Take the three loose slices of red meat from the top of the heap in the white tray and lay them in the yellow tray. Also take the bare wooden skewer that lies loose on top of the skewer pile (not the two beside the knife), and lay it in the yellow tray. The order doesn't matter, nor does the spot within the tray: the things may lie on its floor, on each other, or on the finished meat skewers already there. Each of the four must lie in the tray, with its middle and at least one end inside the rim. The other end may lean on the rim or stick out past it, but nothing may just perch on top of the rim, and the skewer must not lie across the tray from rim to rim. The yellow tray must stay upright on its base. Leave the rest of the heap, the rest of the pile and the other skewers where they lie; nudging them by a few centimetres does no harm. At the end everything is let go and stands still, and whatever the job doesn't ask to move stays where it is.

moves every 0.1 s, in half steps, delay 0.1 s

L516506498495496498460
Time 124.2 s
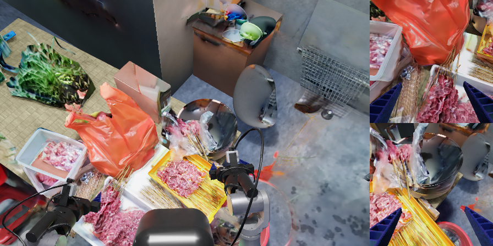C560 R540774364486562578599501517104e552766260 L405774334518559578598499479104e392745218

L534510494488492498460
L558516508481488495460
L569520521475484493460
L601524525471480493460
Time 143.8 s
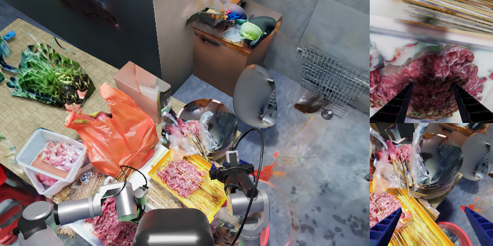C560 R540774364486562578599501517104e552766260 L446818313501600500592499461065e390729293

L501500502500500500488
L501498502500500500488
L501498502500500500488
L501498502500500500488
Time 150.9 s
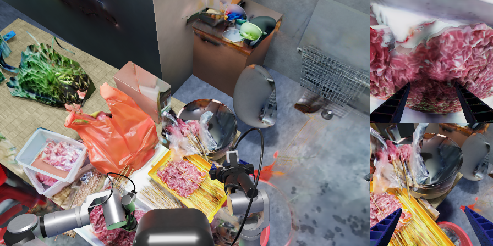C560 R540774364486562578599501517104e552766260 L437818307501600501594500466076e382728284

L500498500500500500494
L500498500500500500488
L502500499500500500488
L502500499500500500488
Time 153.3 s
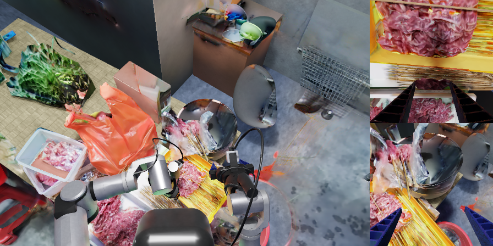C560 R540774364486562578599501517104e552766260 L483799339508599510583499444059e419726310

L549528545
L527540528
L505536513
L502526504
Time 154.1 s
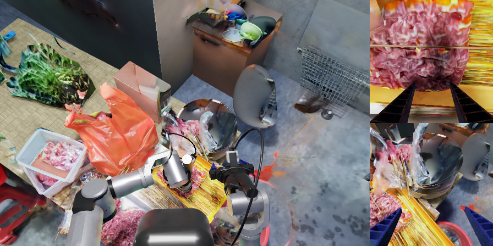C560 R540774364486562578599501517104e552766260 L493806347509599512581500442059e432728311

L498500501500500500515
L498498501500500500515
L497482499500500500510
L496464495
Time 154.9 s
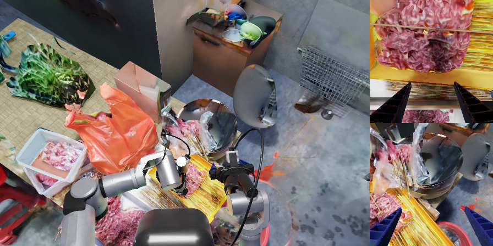C560 R540774364486562578599501517104e552766260 L485799341507599512584500446072e422726311

L413508411491486504500
L414512412493484503500
L414520412494486502500
L412524413493486503500
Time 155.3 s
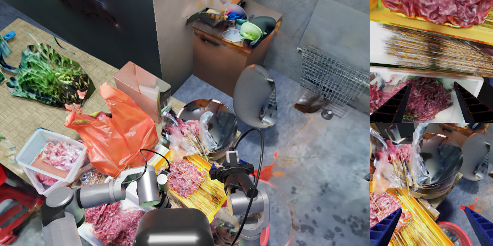C560 R540774364486562578599501517104e552766260 L467801324504600507590500456072e404728304

L413526411493486503500e419490445
L413526411493484503500e418484439
L420530418493486503500
L431536429494488502500
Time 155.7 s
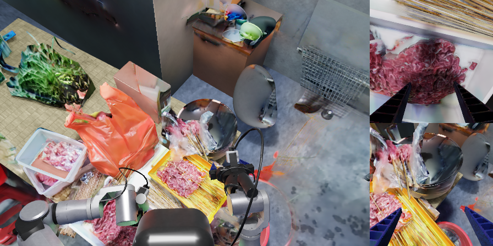C560 R540774364486562578599501517104e552766260 L449806307501600503594500467072e388727292

L450538447496494502500
L466540460
L482530477
L489520485
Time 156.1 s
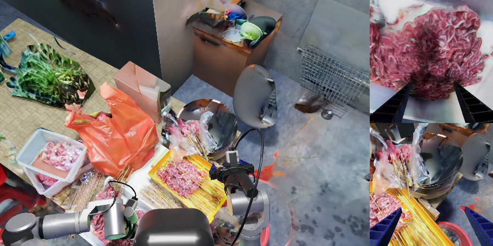C560 R540774364486562578599501517104e552766260 L440814298500600501595500470072e381727283

L496510495
L497504497
hold
hold
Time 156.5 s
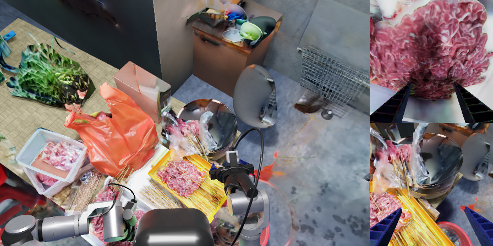C560 R540774364486562578599501517104e552766260 L439815297500600501595500470072e380727282

L497504499
L497508499500502500500
L497512499500504500500
L497508499
L499506498
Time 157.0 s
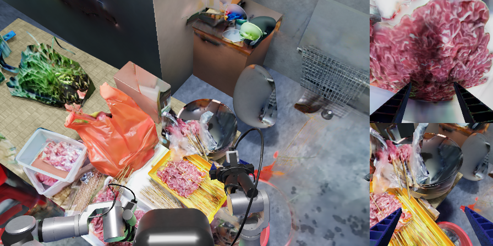C560 R540774364486562578599501517104e552766260 L439817297500600501595500469072e380728282

L500508500
L499510498
L499508498
L499508498
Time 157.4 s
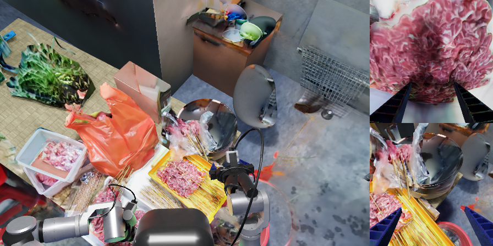C560 R540774364486562578599501517104e552766260 L439818297500600501595500468072e380728282

L500508500
L499508498
L500500500
hold
L500498500
hold
L499496498
L499496498
L500498500500500500494
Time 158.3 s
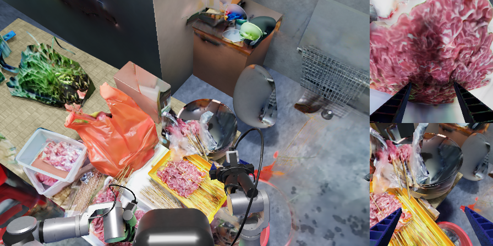C560 R540774364486562578599501517104e552766260 L439819297501600501595500468072e380729281

L498500501500500500494
L498500501500500500488
L500500500500500500488
L501500502500500500488
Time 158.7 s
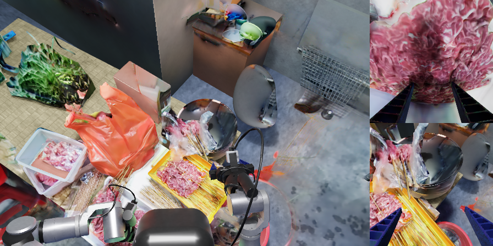C560 R540774364486562578599501517104e552766260 L439819297500600501595500468061e380728281

L500500500500500500488
L500500500500500500494
L500500500500500500488
L500500500500500500494
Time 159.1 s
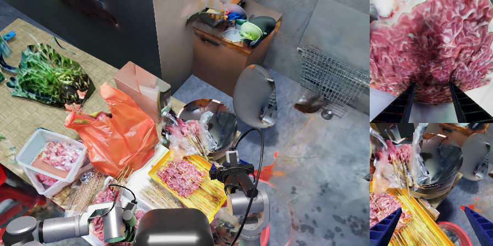C560 R540774364486562578599501517104e552766260 L439819297500600501595500468057e380728281

L501484502500500500494
L501466502500500500494
L509442516502502499504
L518430527504504498500
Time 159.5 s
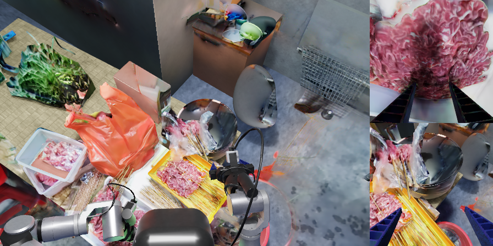C560 R540774364486562578599501517104e552766260 L439814297500600500595500468057e380726283

L537438563506510498500
L551454585506514498500
L558470602507512497500
L557480600507512497500e558512552
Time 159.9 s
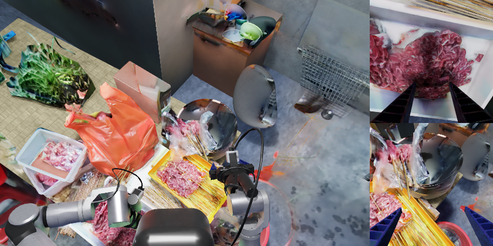C560 R540774364486562578599501517104e552766260 L446804307502600502593499462057e384723290

L557484600507512497500e562510550
L559484599506512498500
L558486602506512500500
L558486602506510498500
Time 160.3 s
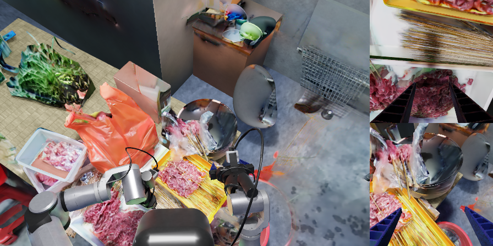C560 R540774364486562578599501517104e552766260 L459800330505600507588499452057e398725302

L557490600506510498500
L558494602506510498500
L553502591506510498500
L545510581504508498500
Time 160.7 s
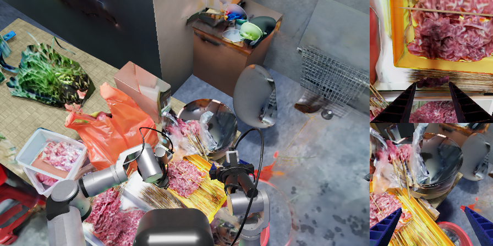C560 R540774364486562578599501517104e552766260 L472798350508599510583499444057e414723310

L528528556
L515538535
L502536514
L500524504
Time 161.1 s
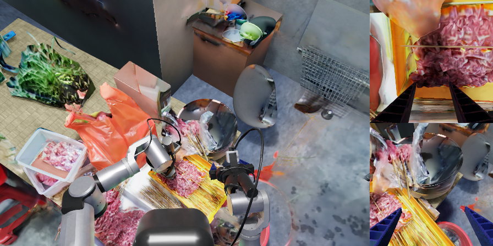C560 R540774364486562578599501517104e552766260 L478803360509599511581500441057e424724313

L498512501
L497506499
hold
hold
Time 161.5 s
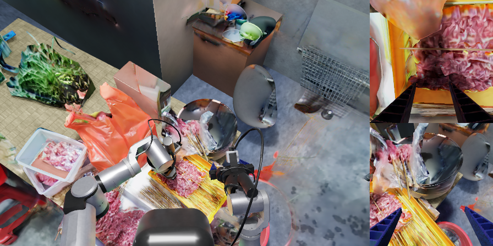C560 R540774364486562578599501517104e552766260 L478805360509599511581500441057e426724312

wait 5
L500500500500500500523
L500500500500500500523
L500486500500500500515
L500474500
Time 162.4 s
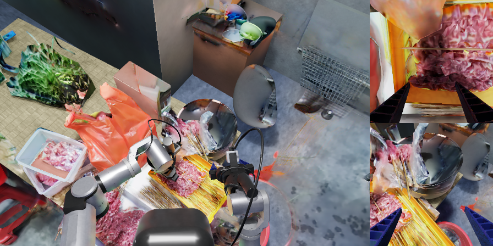C560 R540774364486562578599501517104e552766260 L477805360508599511581500441078e425724312

L503450501
L504436500
L505426502
L503422501
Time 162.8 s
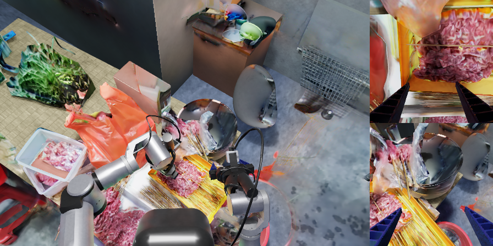C560 R540774364486562578599501517104e552766260 L477796360508599511581500442078e424720314

L503436503
L503452503
L504476498
L503490501
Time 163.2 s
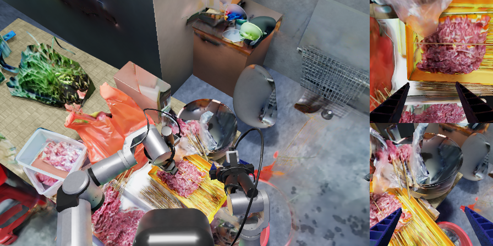C560 R540774364486562578599501517104e552766260 L477785360508599511581500441078e423715315

hold
hold
hold
hold
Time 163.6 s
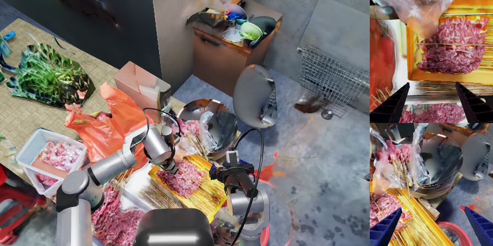C560 R540774364486562578599501517104e552766260 L477785360508599511581500441078e423715315

hold
hold
hold
hold
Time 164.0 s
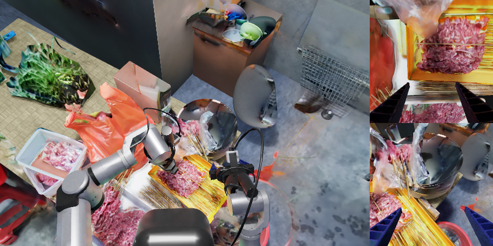C560 R540774364486562578599501517104e552766260 L477785360508599511581500441078e423715315

hold
hold
hold
hold
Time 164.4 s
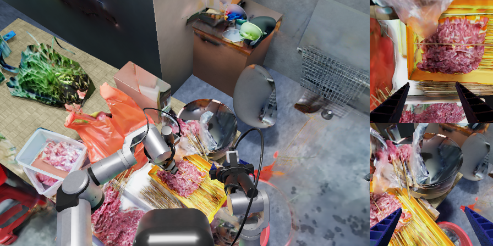C560 R540774364486562578599501517104e552766260 L477784360508599511581500441078e423715315

done
